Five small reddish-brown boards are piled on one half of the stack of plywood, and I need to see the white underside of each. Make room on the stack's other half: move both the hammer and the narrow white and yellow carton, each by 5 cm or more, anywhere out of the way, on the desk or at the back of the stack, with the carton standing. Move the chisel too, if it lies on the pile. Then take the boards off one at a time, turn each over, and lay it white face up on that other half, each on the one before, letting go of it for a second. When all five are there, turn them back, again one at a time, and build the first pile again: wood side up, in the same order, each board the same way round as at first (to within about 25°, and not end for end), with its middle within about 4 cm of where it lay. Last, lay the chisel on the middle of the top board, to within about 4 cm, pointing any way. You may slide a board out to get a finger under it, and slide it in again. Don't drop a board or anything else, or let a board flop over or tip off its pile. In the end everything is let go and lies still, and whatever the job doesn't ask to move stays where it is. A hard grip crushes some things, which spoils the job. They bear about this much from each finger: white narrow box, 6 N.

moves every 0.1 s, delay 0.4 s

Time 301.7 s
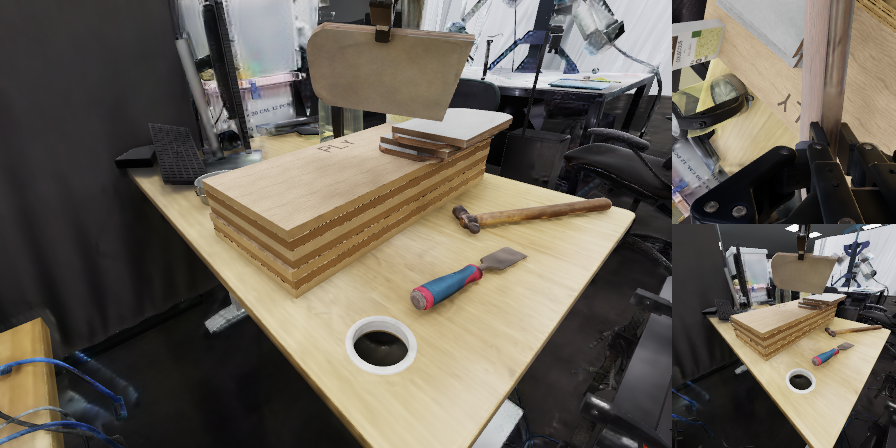C531 R517504389502578562478561424015e619425295

R494511479522482505490
R495513479522481506490
R495516479521481507490
R494519479521481508490
R492522479520481509490
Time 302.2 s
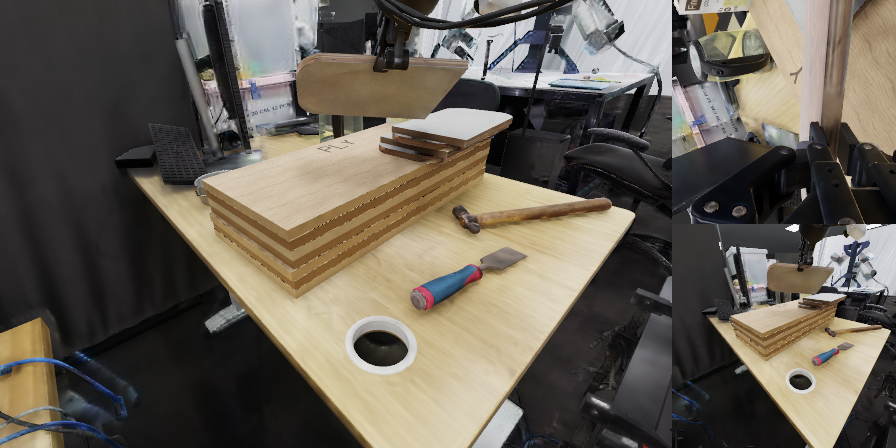C531 R516513382488559580498580441015e622425291

R489524481520481509490
R484528482519481510490
R480532483518480511490
R476536483517479511490
R474540483516479511490
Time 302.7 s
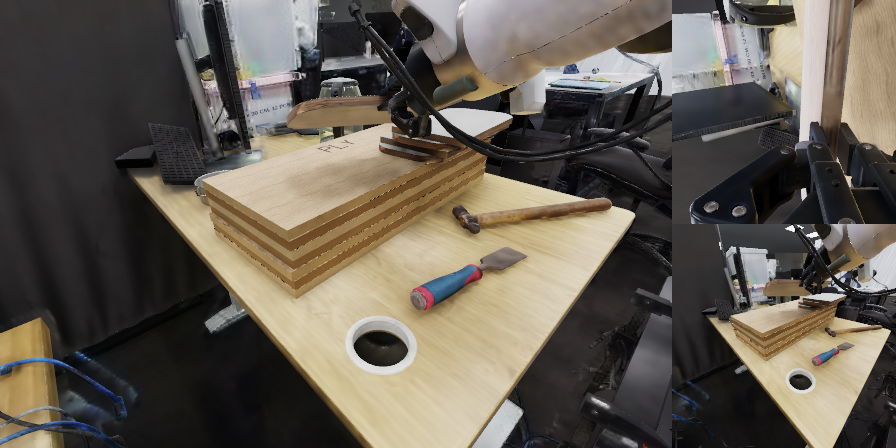C531 R516524375467538587507592462015e622425289

R474540485512481511490
R474540487509484510490
R477528491504488509490
R480523496501492508490
R482516501499495507490
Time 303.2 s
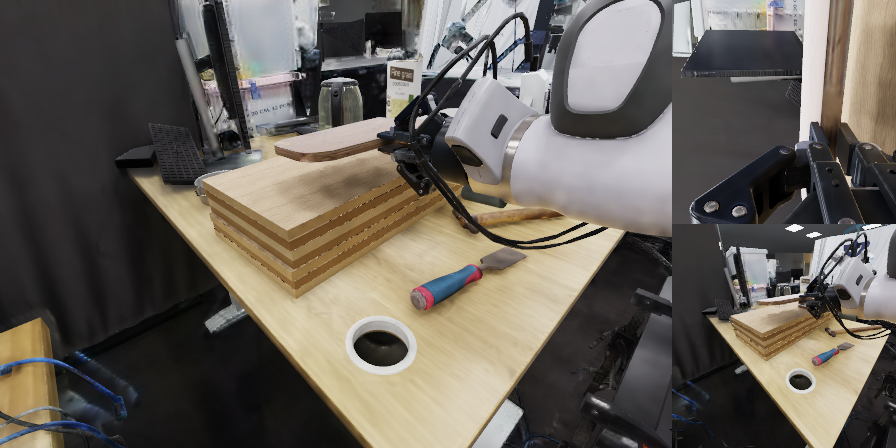C531 R515538369444510582508599493015e608427299

R481508502499496507490
R482506503499496507490
R482506503498496507490
R483506503498497507490
R484506502498497507490e482511504
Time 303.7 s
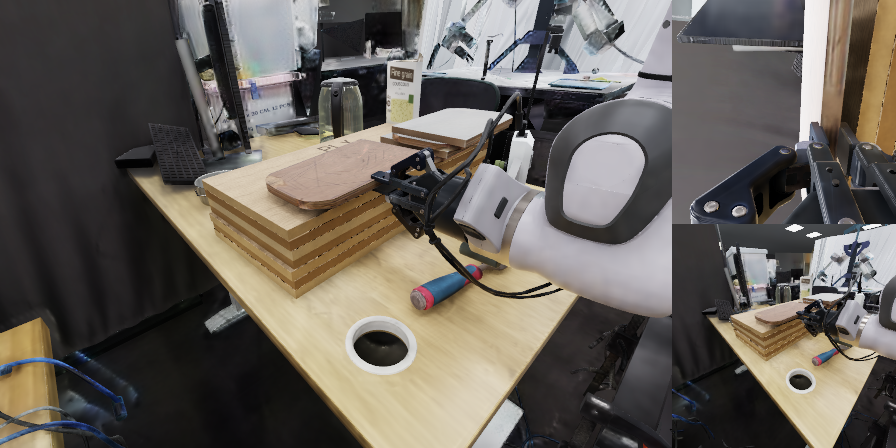C531 R513552366435503576506600501015e593435314

R484503501498497507490e485509501
R483503501498497507490
R483504501498497506490
R483506502498497506490
R484506502498497506490
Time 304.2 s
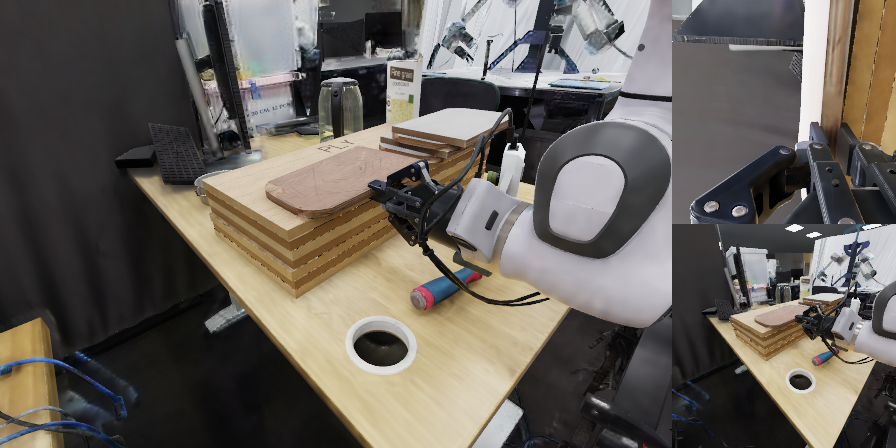C531 R512555367435503576506600501015e589438317

R484505501498497505490
R485504500497497505490e489507499
R485503499497496504490e491505498
R485503499497496504490
R486503499497497504490
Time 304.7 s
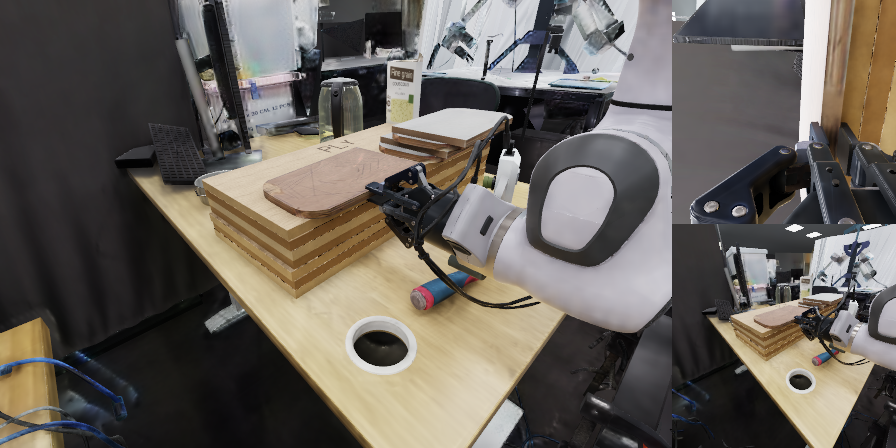C531 R511556368435501576504600502015e586440317

R487502499498497504490
R491501499498498503490
R496500500
hold
hold
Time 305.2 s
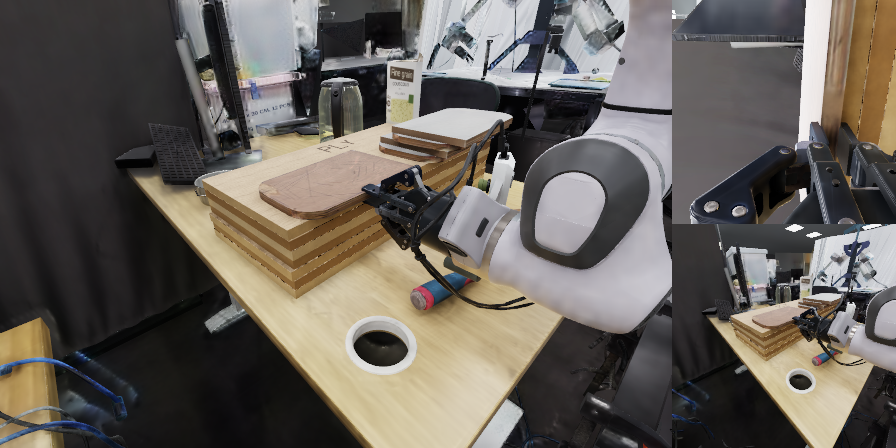C531 R509557368434501575502600501015e584441317

hold
hold
hold
hold
hold
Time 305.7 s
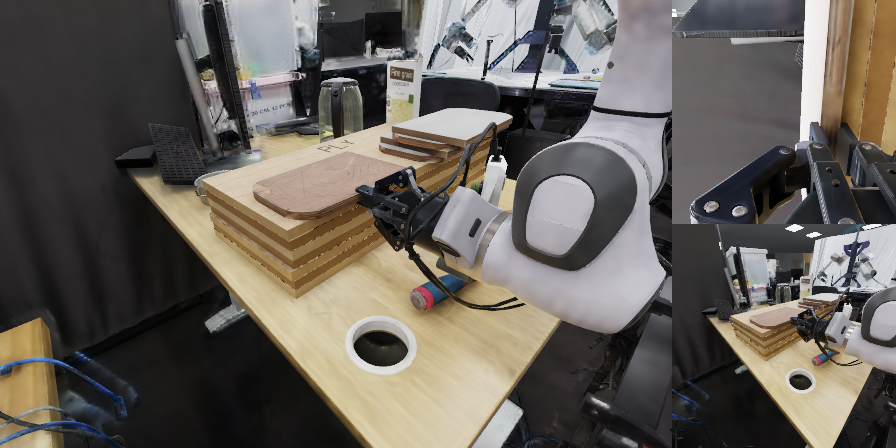C531 R507558368433500574500600500015e583441318

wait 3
R501499499500500500540
R501499499500500500540
R501499499500500500540
R502499500501500499528
R502499500501500499515
R502499500
R502499500
R502499500
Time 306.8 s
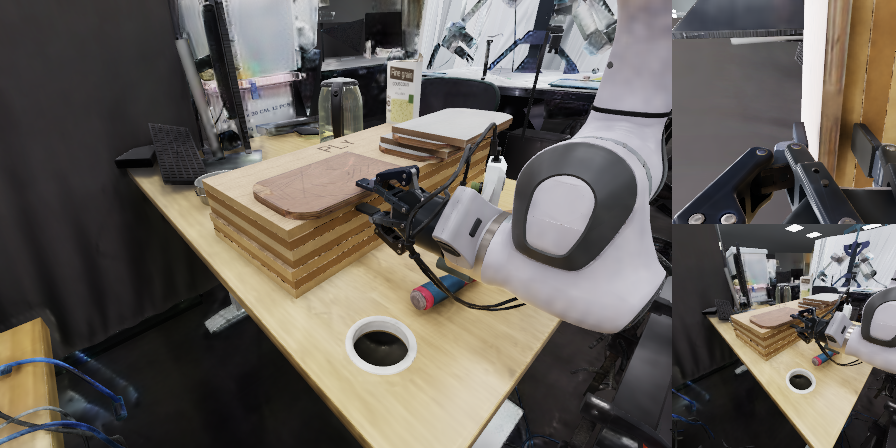C531 R507558368433500574499600499046e583441318

R502499500
R502499500
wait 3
R507499492
R513500485
R518498482498502499500
R520495481496503499500
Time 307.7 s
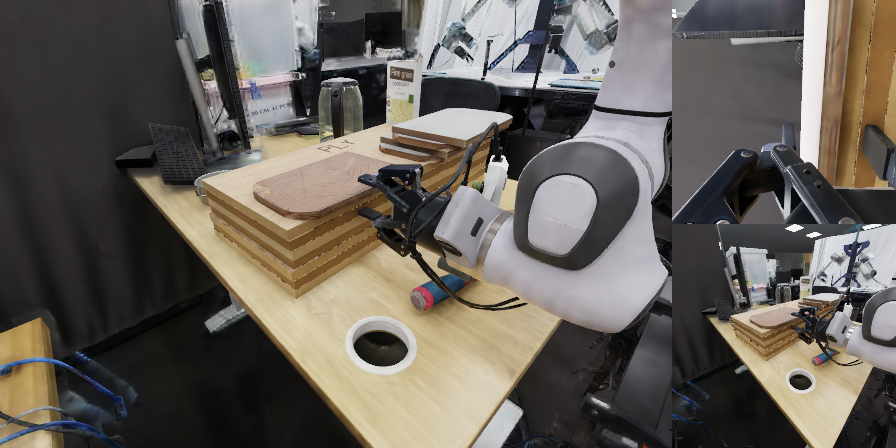C531 R507557368433500574500600499054e584441317

R520486490490507499500
R518479497485511498500
R516471507480514498500
R514463513477516498500
R513460519477517498500
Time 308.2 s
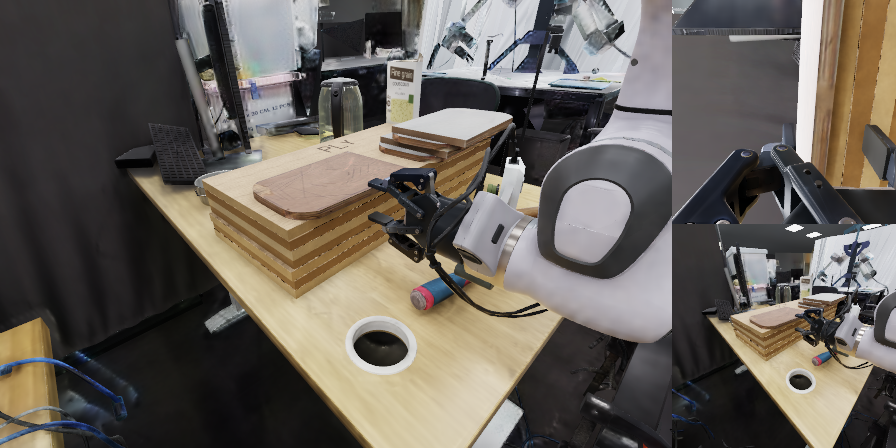C531 R511558364432502574502600499054e586439315

R511460522477518498500
R506463525477518498500
R501468527476518498500
R497472530476518498500
R494474531475518499500
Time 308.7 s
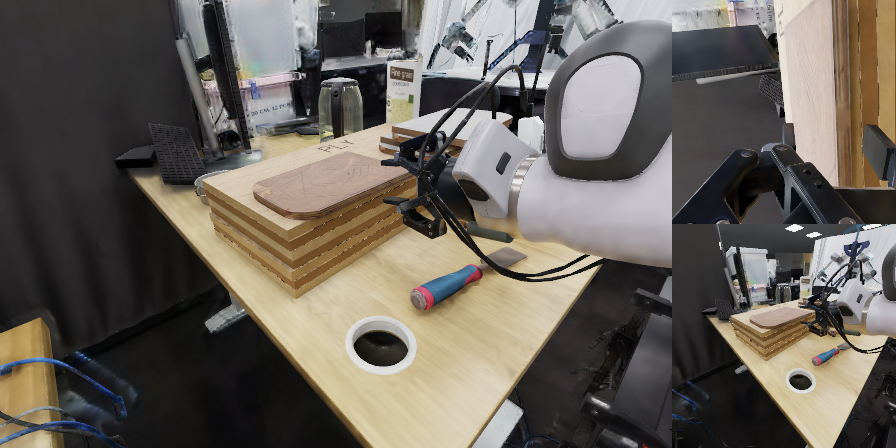C531 R517550366446525580506596474054e605429302

R492476532475518500500
R491476532476518502500
R492477532476517503500
R492477532477517504500
R494478531477517505500
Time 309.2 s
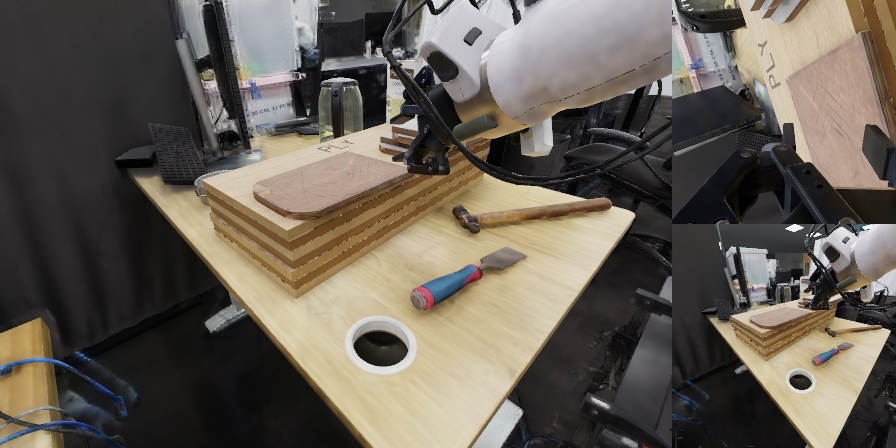C531 R522538375466550580501585447054e619425294

R495478531478518506500
R496480530478518507500
R498481529479518508500
R500484527479519508500
R500486525479519508500
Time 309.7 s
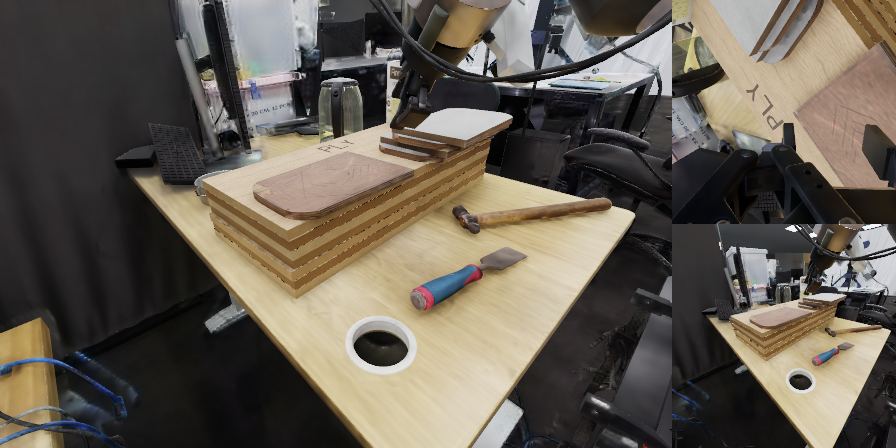C531 R523529386482572567486566426054e622425295

R501488524479519508500
R501490523479519509500
R502492523480519510500
R502495523480518510500
R502497522480518511500
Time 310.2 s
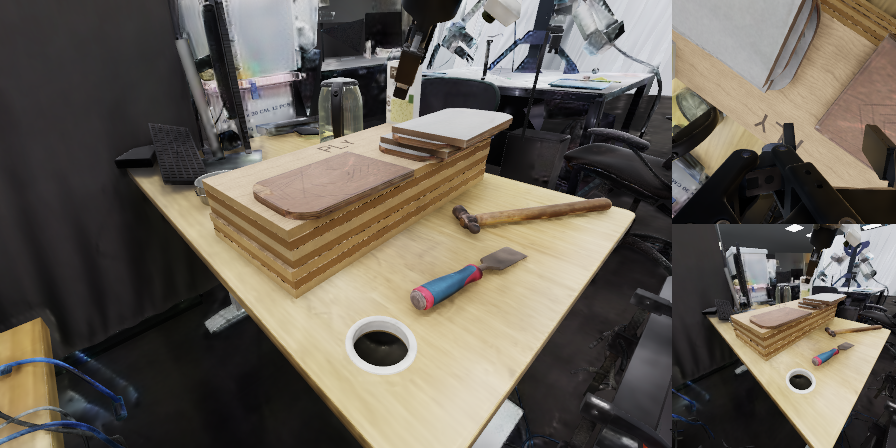C531 R528522395488586550462543418054e623425297

R502499522480518512500
R503501522481519514500
R504502522482519514500
R506503521483519515500
R508504520483518515500
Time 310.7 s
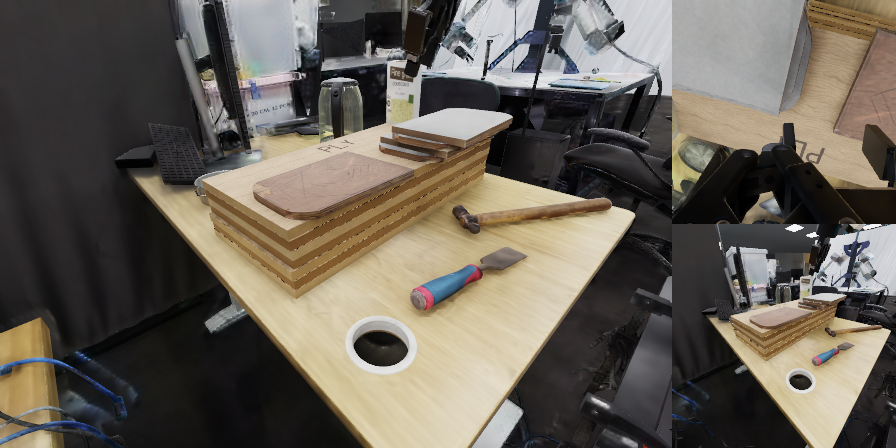C531 R535517402485593533439517423054e625425298

R510505520484518517500
R512505519485518517500
R513507518486519518500
R515509515487519518500
R517511512489518519500
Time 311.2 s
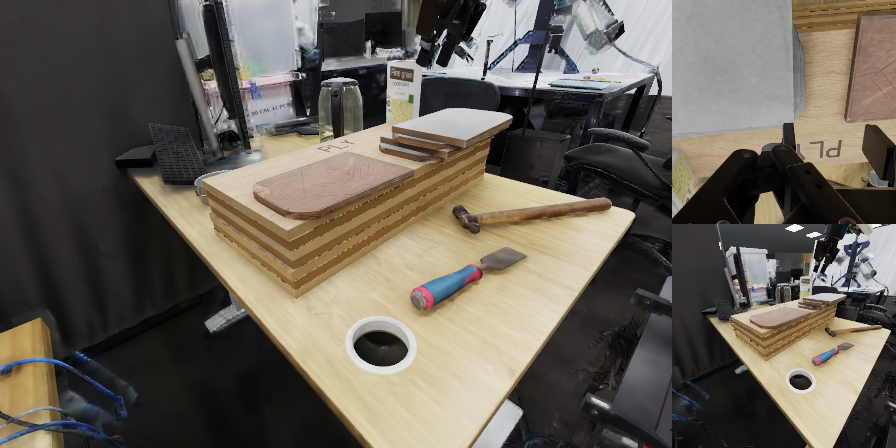C531 R542516407472594519422489439054e626425300

R519511511491519520500
R521512508492519521500
R522511505493519522500
R524510503494519523500
R524509502495519523500
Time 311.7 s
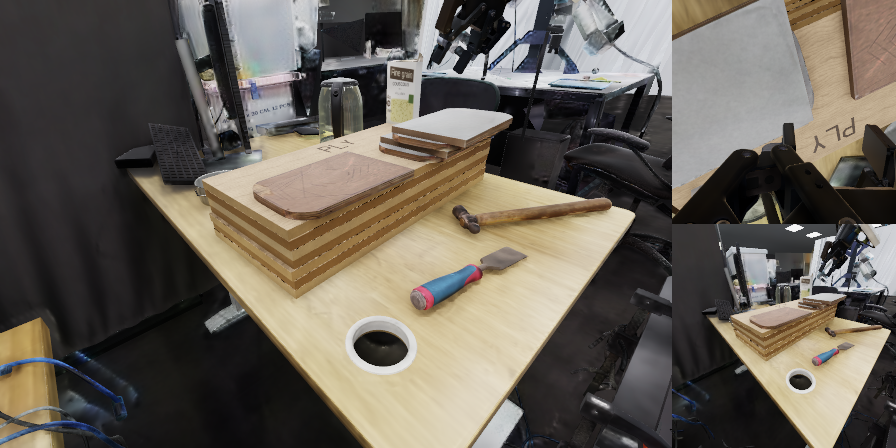C531 R550518412455588514416463461054e629425301

R524510500497519523500
R523510500498518523500
R523512499499518523500
R524512499500518523500
R524513500501519523500
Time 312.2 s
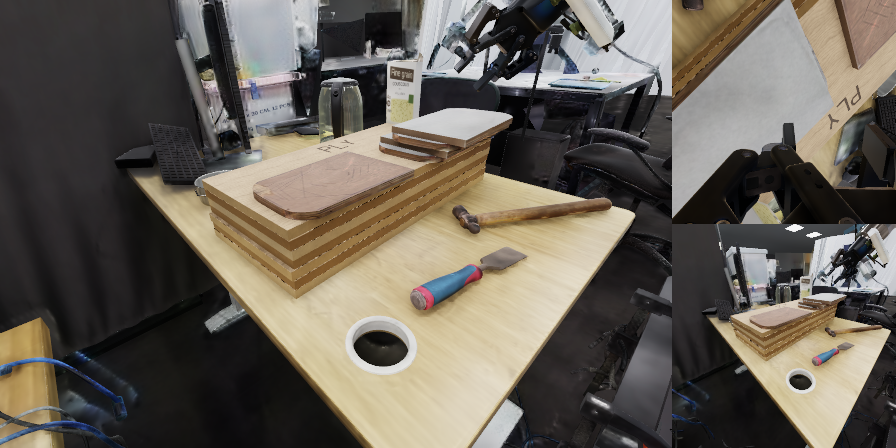C531 R561524414436574520423438485054e633425300

R523512500502518523500
R522512500503518523500
R522512502504518524500
R521513504505518523500
R522517507506518523500
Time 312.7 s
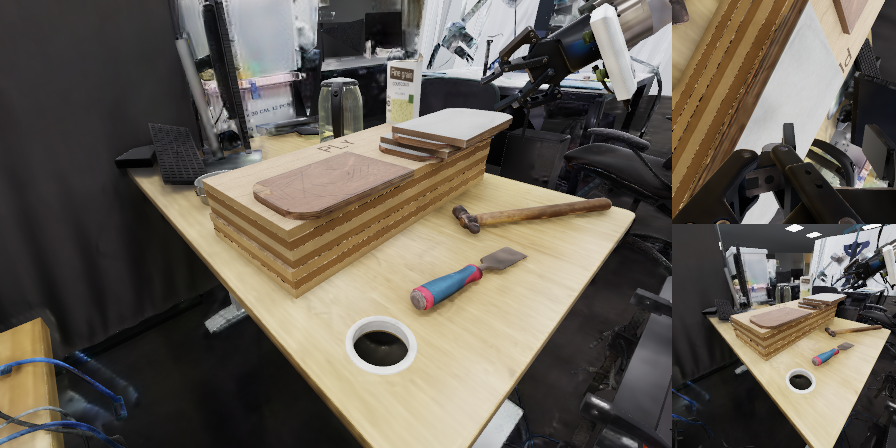C531 R571532412424554535442419500054e639426299

R523522512506518521500
R524528515506518520500
R522532519506517517500
R520535521505516515500
R513534525504512509500
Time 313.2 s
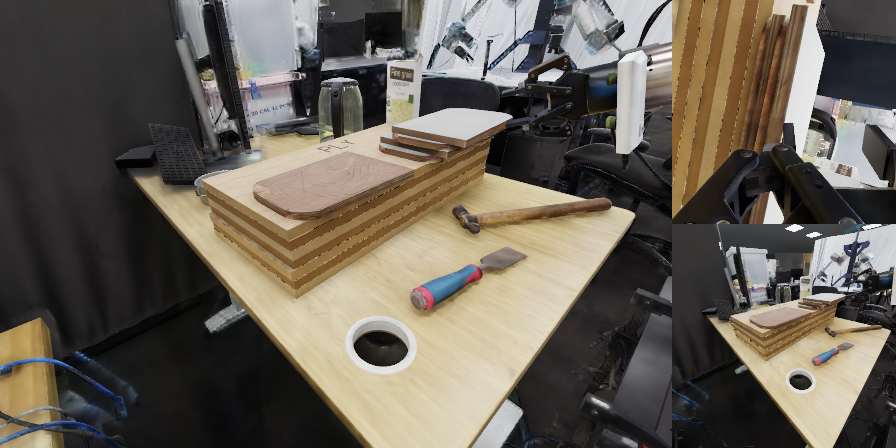C531 R577536407419526552472404505054e640427302

R507531527502509505500
R500524529501506501500
R497514531501504500500
R497505532501503500500
R500501529
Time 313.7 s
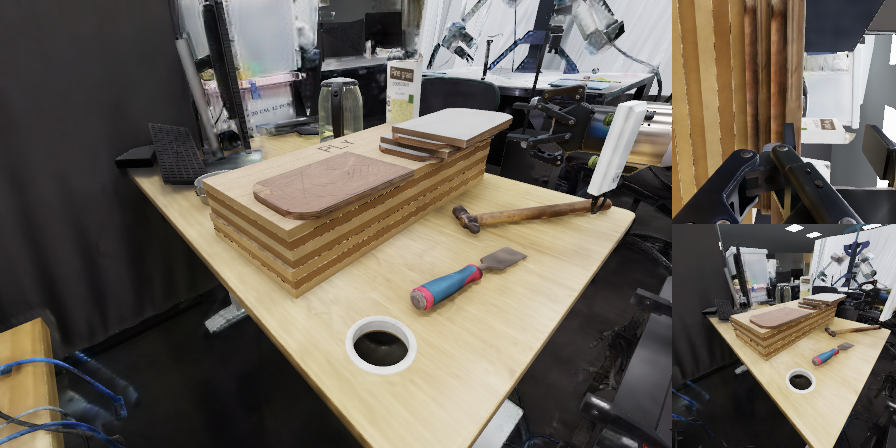C531 R581542408426501567500400501054e622429319

R501501527500503500500
R501503526500503500500
R500505526499503500500
R498506527499503500500
R498507526499503499500
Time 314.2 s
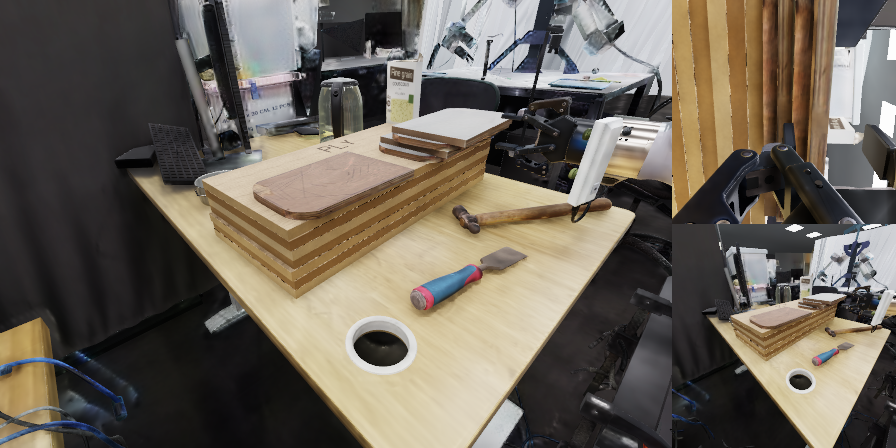C531 R578546411427500569500400500054e612433327

R500508524498503499500
R502509522498502499500
R503509521498502499500
R504508521499503499500
R504509520499503499500
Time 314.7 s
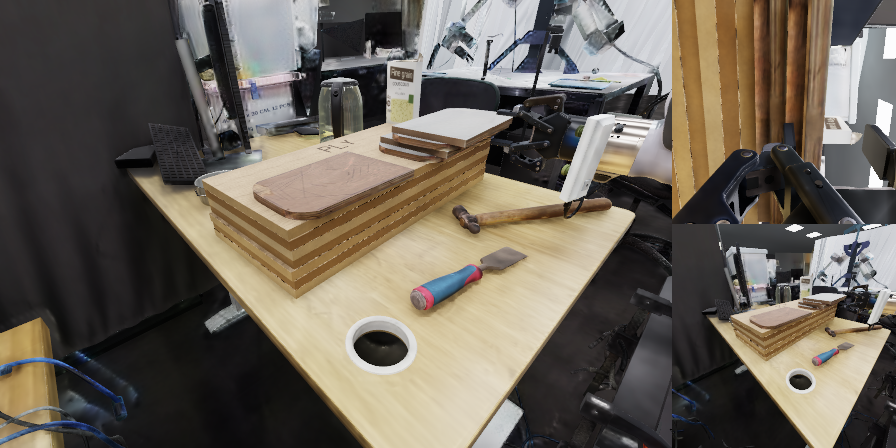C531 R576545413428498569501400499054e612433327

R502508517
R501508512
R502505507
R503502503
R503498500
